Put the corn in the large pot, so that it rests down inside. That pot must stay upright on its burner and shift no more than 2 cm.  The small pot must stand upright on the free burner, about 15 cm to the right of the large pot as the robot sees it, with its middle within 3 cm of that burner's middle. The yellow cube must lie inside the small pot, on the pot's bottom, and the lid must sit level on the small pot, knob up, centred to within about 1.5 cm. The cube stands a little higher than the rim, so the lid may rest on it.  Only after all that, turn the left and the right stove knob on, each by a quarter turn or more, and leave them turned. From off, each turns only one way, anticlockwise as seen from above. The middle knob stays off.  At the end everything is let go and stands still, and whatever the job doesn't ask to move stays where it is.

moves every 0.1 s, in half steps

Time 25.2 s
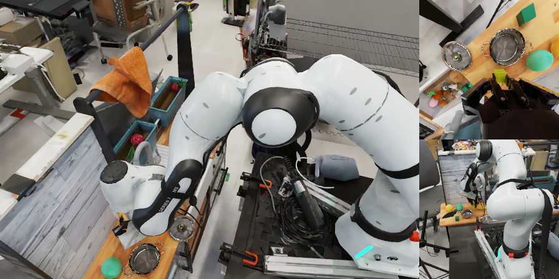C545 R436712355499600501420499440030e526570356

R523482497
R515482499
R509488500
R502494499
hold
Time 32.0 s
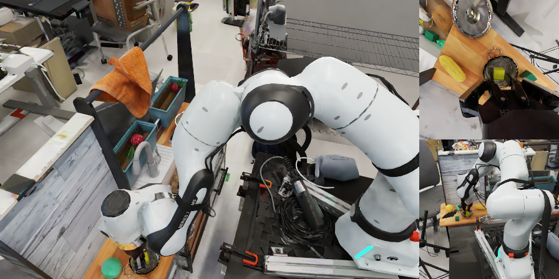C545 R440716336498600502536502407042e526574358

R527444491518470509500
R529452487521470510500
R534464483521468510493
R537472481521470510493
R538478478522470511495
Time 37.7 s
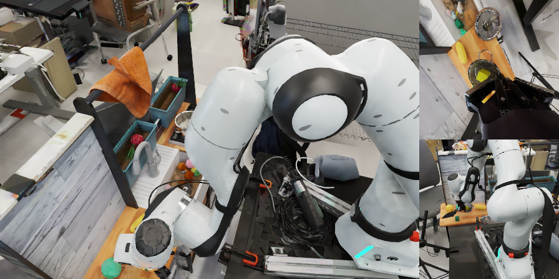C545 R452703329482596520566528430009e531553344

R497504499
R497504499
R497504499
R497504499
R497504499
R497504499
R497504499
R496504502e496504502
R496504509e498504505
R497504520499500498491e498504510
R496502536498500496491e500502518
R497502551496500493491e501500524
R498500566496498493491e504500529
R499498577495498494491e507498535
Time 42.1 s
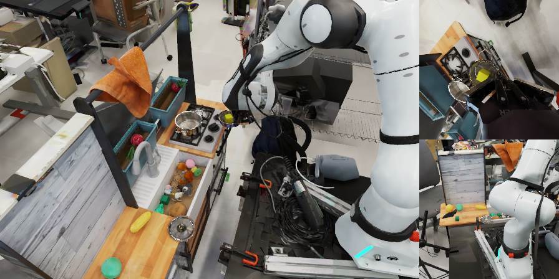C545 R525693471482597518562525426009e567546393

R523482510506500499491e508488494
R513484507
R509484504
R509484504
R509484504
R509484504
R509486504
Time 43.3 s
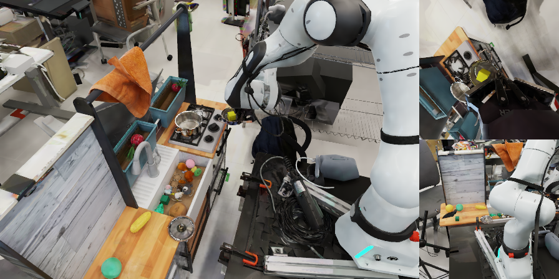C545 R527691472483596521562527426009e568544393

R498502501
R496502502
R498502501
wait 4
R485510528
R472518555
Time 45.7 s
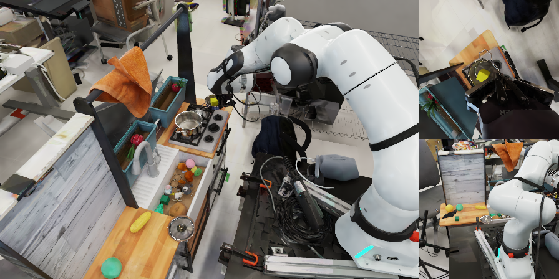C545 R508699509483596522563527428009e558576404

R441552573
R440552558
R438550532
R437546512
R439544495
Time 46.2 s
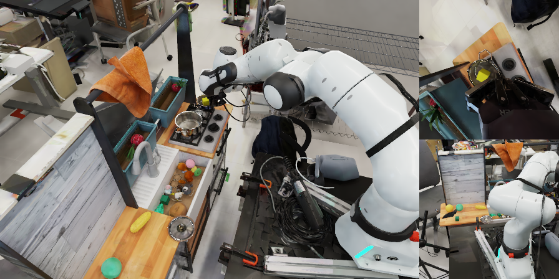C545 R497705515483596521563528428009e556593405

R444542488
R461540489
R476538492
R493536499
R501534502
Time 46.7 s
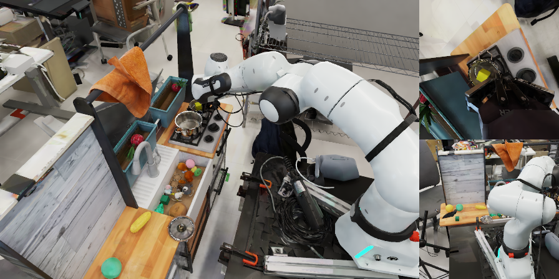C545 R489709512482596522564528428009e554601403

R506528504
R506522504496504502491
R506518504496504500491
R509516504496504500491
R509516504496506500491
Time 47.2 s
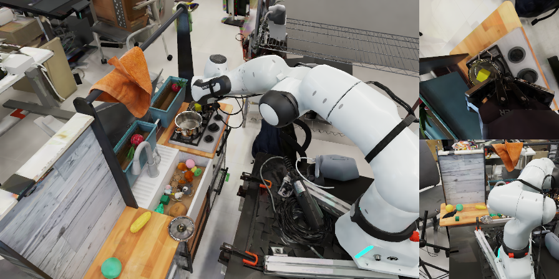C545 R488711512483596522564528428009e555604403

R511516503496506502491
R509514504
R505508504
R500502504498502501521
R496498500498500501521
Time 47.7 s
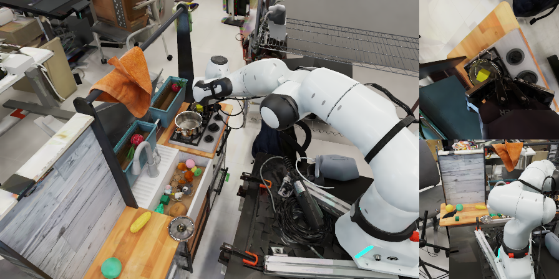C545 R490713513483596521562527427014e556607404

R497498499498500501521
R499500498500500500511
hold
R500502496
hold
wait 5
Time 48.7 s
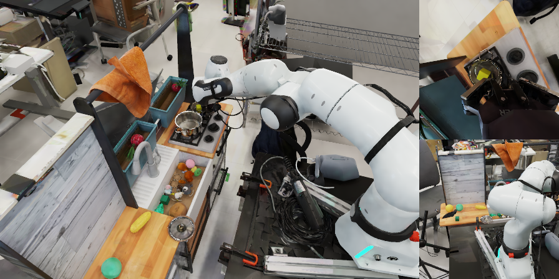C545 R490713512483596521562527426030e556607404

R504488494
R506474490
R511454483
R514436475
R522426460
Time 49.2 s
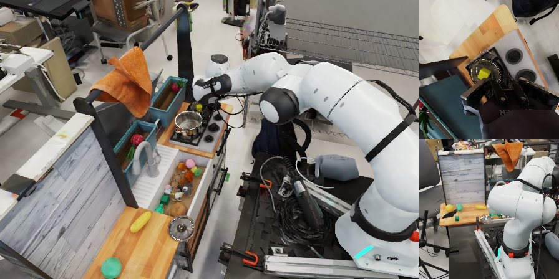C545 R490709512483596523561528426030e554599403

R529424447
R543432426
R555442411
R549458421
R555462414
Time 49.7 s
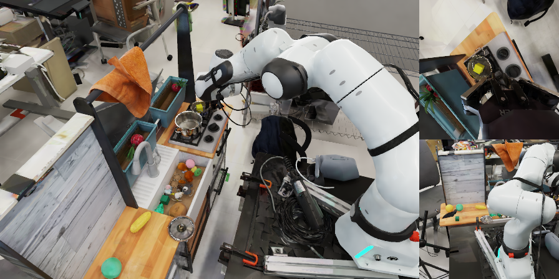C545 R495701503484596522562527426030e553579401

R558462412
R560460411
R550462427
R547462433499498503526
R541464443499498503526e524424481
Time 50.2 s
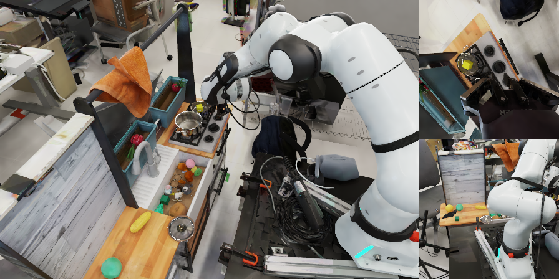C545 R502698491484596521562527426037e554565397

R537468450499498503524
R534470458499498503514
R532472466
R527474475
R526476480
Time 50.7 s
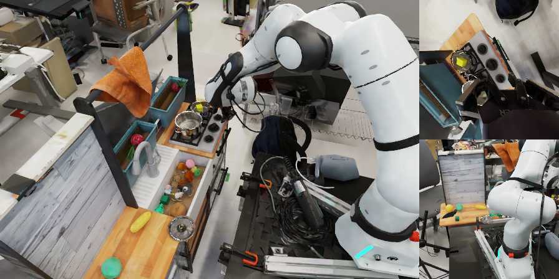C545 R506695484484597520562526426056e556558395

R523476484
R521478485
R522478486
R518480491
R514480497
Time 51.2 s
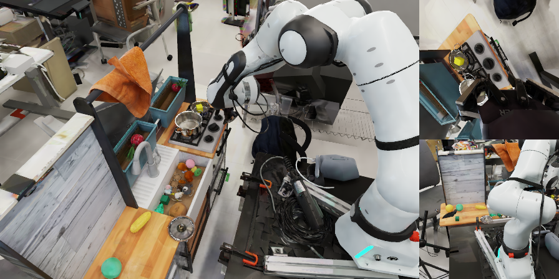C545 R508694481484597520562526426056e557555394

R512482501
R509482504
R509484504
R509484504
R509486504
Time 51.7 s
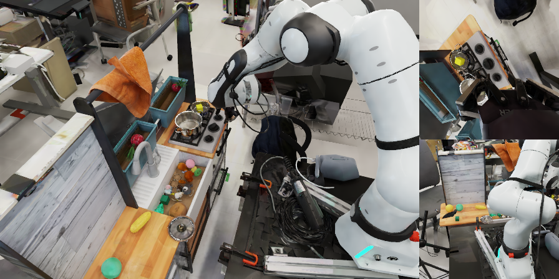C545 R509693481483596521562526426056e558554394

R505490502
R502496499
hold
hold
hold
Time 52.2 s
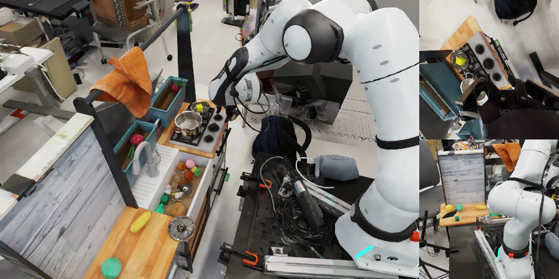C545 R510692481482596520562527427056e559553394

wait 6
R489504497e495504498
R460510475503498501500e481506489
R415518440e461510477
R367528395505494502500e439516460
R328540348506492504500e420522440
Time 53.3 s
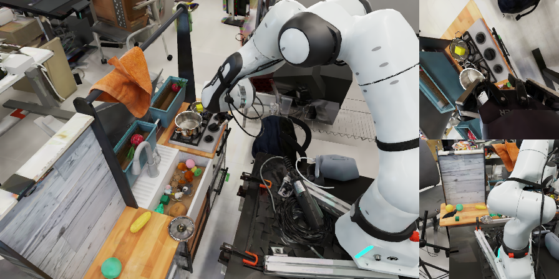C545 R497693472480596521564529429056e554554390

R303548304508490507500e407528424
R359538352505494506500e431524444
R361540331505492509500e432526434
R360538302502490513500e434526424
R347540250499488516500e430528408
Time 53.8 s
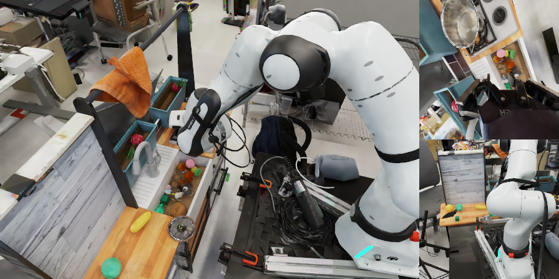C545 R465699435472594521567535435056e540557376

R388532304499490512500e446524426
R397534283496490513500e446524417
R414532276494490514500e453524418
R422530257490488516500e457526412
R436528257488488515500e461524410
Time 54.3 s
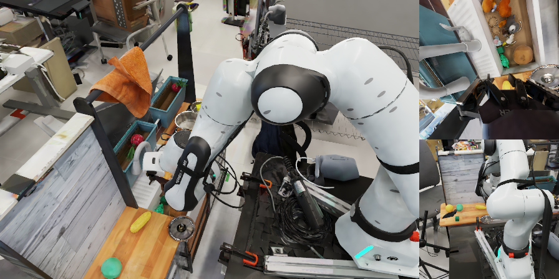C545 R445704388460591514569539440056e531561360

R457526293489490513500e470522423
R478520365491494509500e480518447
R495516437496498505500e488512472
R502512490
R503508510
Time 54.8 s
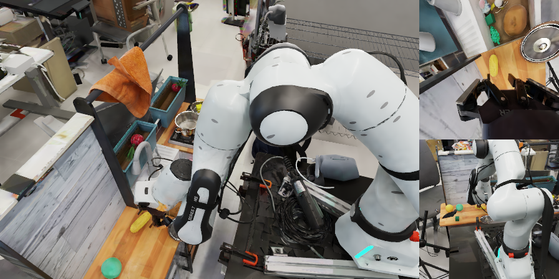C545 R441706365455589508570540441056e528563351

R500508509
R499508503
R500508500
R500508500
R500506500
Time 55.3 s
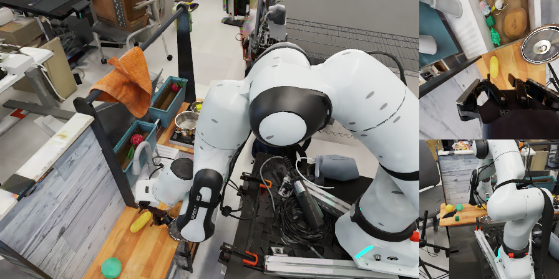C545 R441706366456589508570540441056e528563351

R497504499
R496502500
R496502500
R496500500
R496500502
R496500502
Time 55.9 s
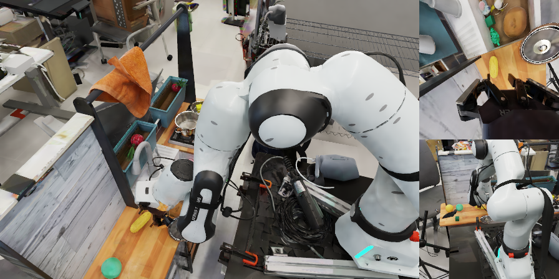C545 R441707366456589508570540441056e527563351

hold
hold
hold
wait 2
R483506502497500486500
R465514507495500473500
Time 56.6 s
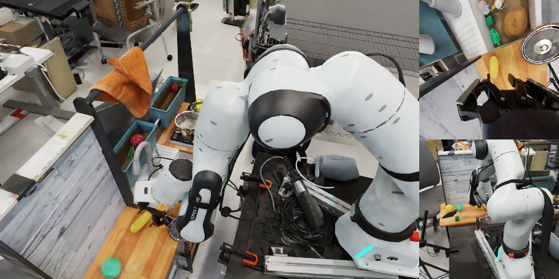C545 R440707366458590508571538440056e527564351

R453524509494498462500
R446528510493498461500
R454540508493496461500
R465550507494496462500
R478548505497496472500
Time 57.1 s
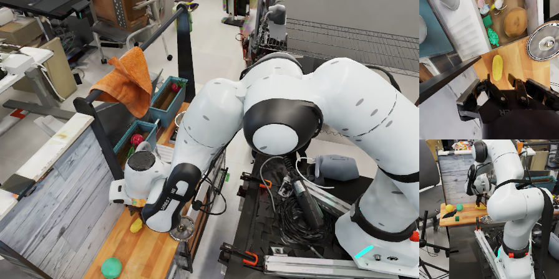C545 R433712367480598504578518440056e526568351

R484546504497498481500
R489542501498498487500
R494536501499498489500
R496530500498498492500
R497524499498498492500
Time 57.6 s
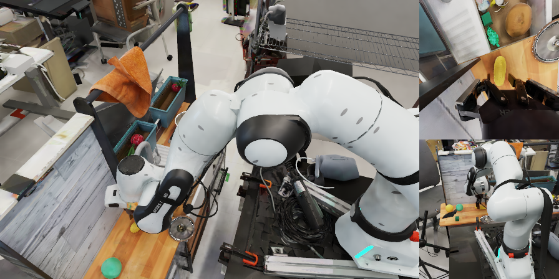C545 R431719368486599503579513440056e523576352

R499520498498498492500
R499518498499498494500
R501512497499498494500
R501508497
R504506498
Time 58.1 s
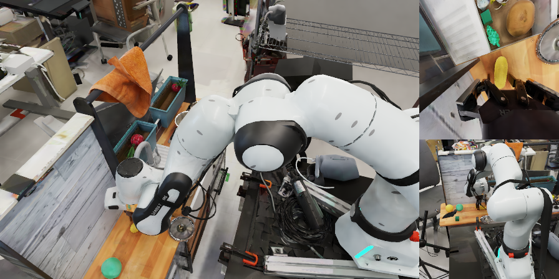C545 R431722368486599503579513440056e523579352

R504502498
R505502497
R505502497
R505500497
R505500497
R505500497
R504500498
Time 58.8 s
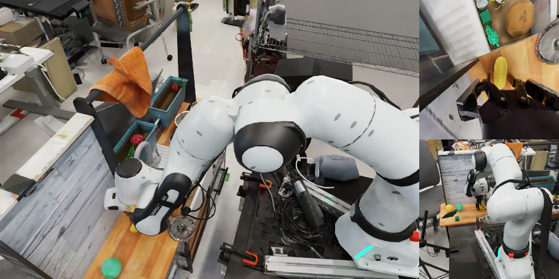C545 R431722368488599503579511440056e523580352

hold
hold
hold
hold
R500500500500498500460
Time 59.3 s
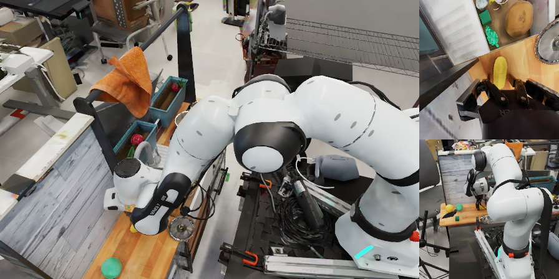C545 R431722368489599503579510440055e523580351

R500500500500498500460
R506486499498500501460
R513474498498500501460
R522452495498500501467
R531428495498500501470
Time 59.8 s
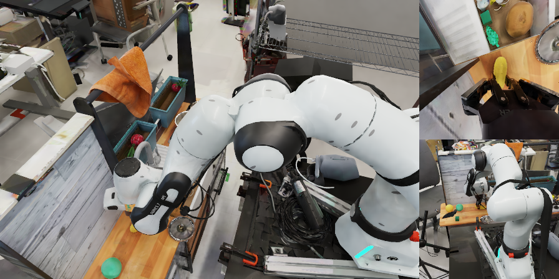C545 R431721368489599503580511441030e523578351

R554412490498500501470
R572406488498500501470
R582420485
R582436485
R576452486
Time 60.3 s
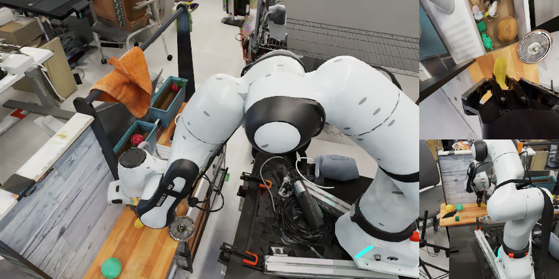C545 R439710367490599503580510441030e526566351

R565464487
R555468490
R545470491
R541470492
R537470492
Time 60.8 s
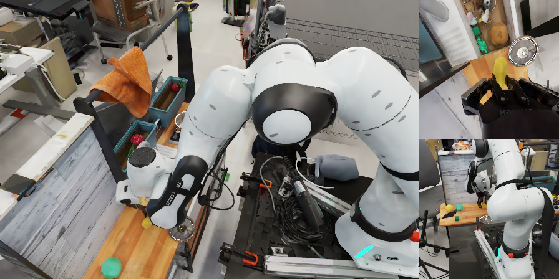C545 R445708365490599502580509441030e529560350

R535472493
R530472493
R526474493
R521476496
R516478496
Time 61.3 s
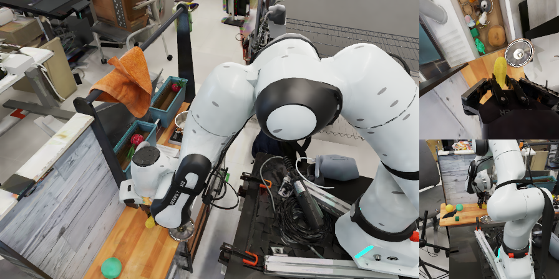C545 R448707365490600502580509441030e530558350

R514480497
R514480497
R514480497
R514484497
R514488497
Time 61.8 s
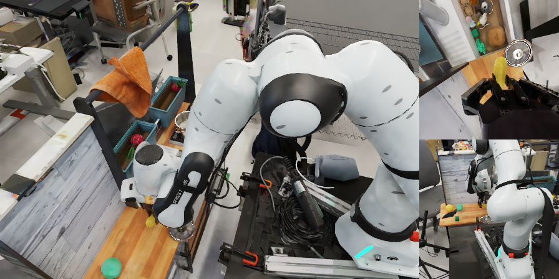C545 R449705365488599503580511441030e531556350

R510494497
R504500495
R500502496
R497504495
R495504496
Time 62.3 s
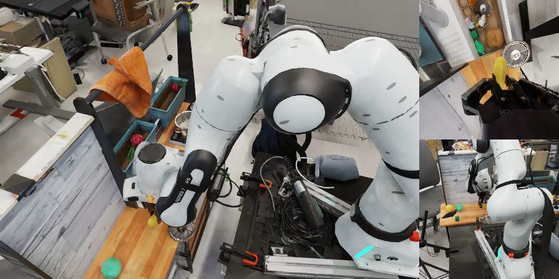C545 R450704365488599502580511441030e532554351

R495504498
R496504500
R496504500
R496504500
R496504500
R496504500
R498496544502510499490e501504511
R509478657503532501490e511498548
R543452806505560502490e531492594
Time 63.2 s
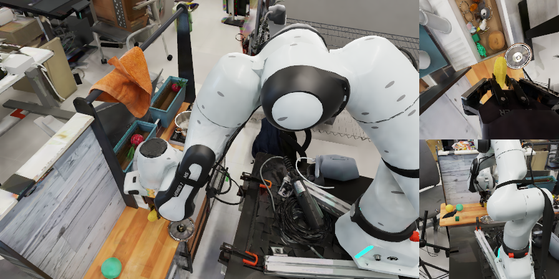C545 R450703374487599503574512434030e533554354

R544458774504552500490e530492586
R595436842503564501490e551484609
R573452721499544498490e537486568
R614434761500556500490e553480576
R642426764498562501490e559478575
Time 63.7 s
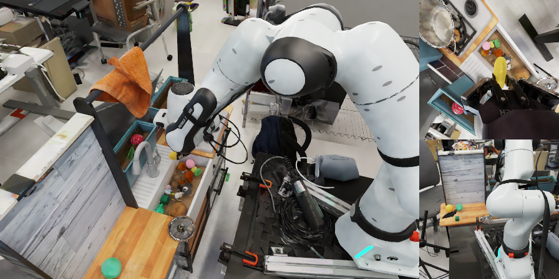C545 R466694433487598511544516412030e540553372

R614440696498548501490e547482552
R597450646497534499490e541484540
R546470559496518500490e519488515
R512484510495508498490
R498492487
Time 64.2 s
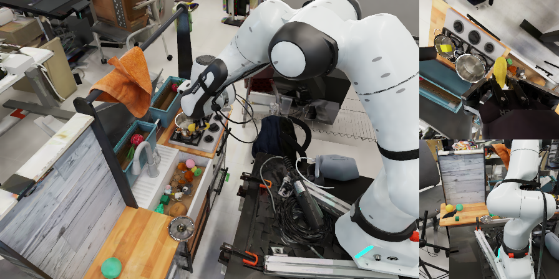C545 R481687458487598514526517405030e547551381

R497492486
R499492489
R500492491
R502492495
R503492496
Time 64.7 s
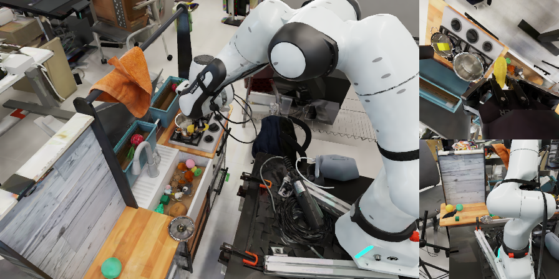C545 R481687457488599512526515405030e547551380

R504494500
R503496501
hold
hold
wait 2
R489502526500506500490
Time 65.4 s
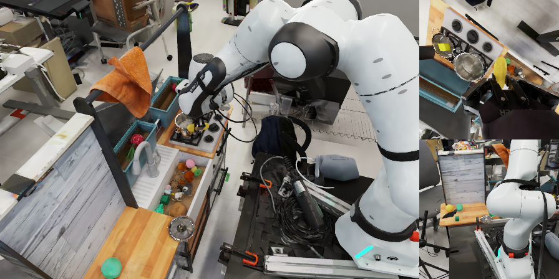C545 R481686457489599512526515405030e547551380

R478504554500508500490
R470506576499510498490
R461512594497512499490
R457522605498512501490
R456528608498512501490
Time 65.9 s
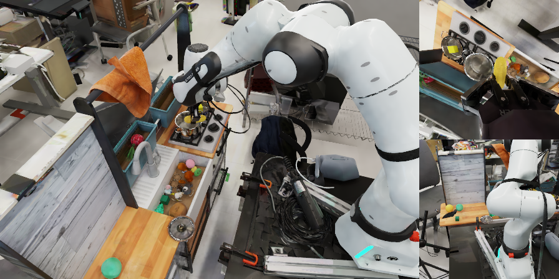C545 R477683468490599511520513403030e545557383

R456534608498512501490
R456538606498512501490
R457546596498510501490
R462554587500510500490
R469570572501508502490
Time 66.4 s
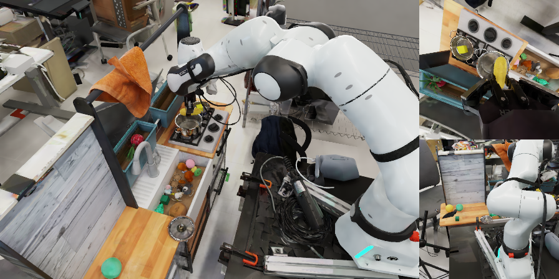C545 R471686482492599509514511402030e544572390

R476584562501508502490
R484602547501506502490
R490612537
R493594530
R495584525
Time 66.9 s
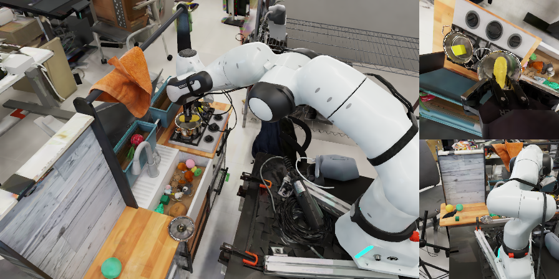C545 R469701486493599509512510401030e543590394

R496572522
R498556521
R499546521
R501534520
R503526519
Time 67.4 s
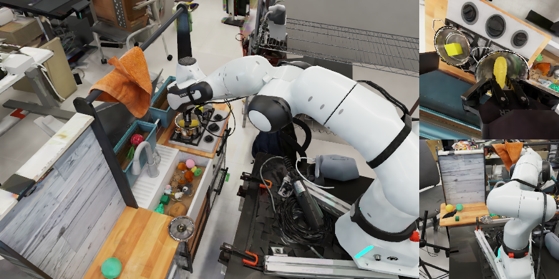C545 R468708486493599510512511401030e544598395

R505520518
R506518515
R506518515
R507518514
R506518512
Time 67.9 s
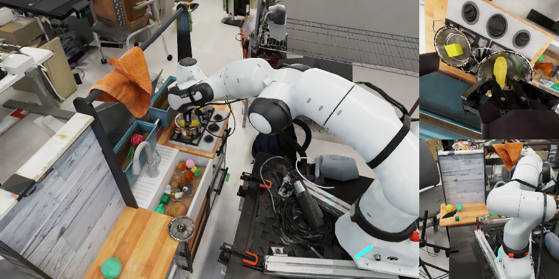C545 R469709488492599510511511401030e545601395

R504514507
R500508504501500502514
R496500500501500502513
R496496500502498499513
R497496499502498499507
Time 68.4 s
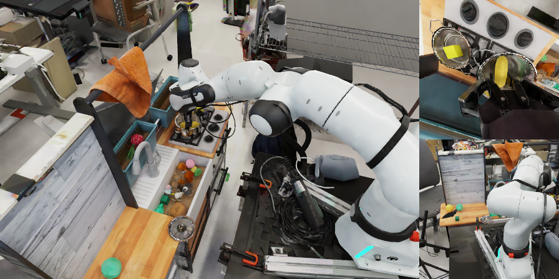C545 R469710489491599510510511401043e546603396

hold
hold
hold
hold
hold
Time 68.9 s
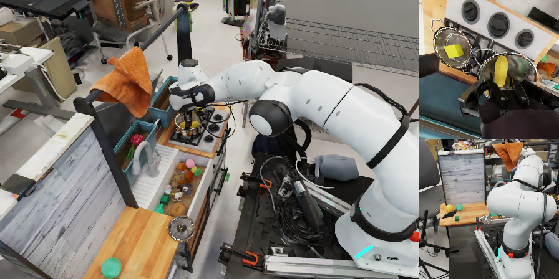C545 R469710489491599510511511401043e546603396

hold
hold
R504488495
R507474492
R509440491
R512410489
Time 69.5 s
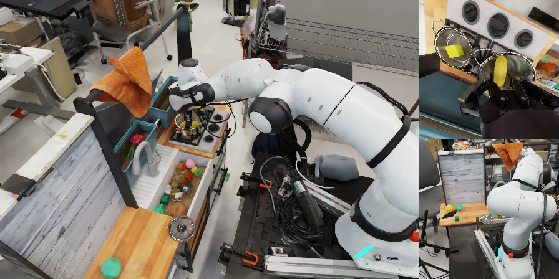C545 R469708489491599511511512401043e545599395

R518396482
R526396476
R542414458
R554432448
R570452430
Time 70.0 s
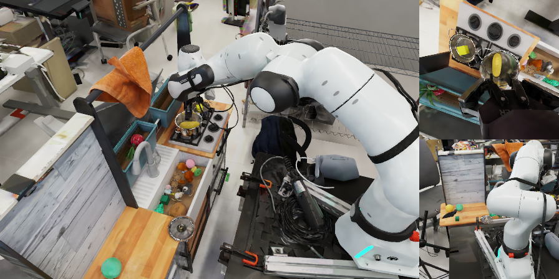C545 R471694485491599511510512401043e544580393

R580464419
R580468416
R565472433
R558470441498500501495
R550472449498500501495
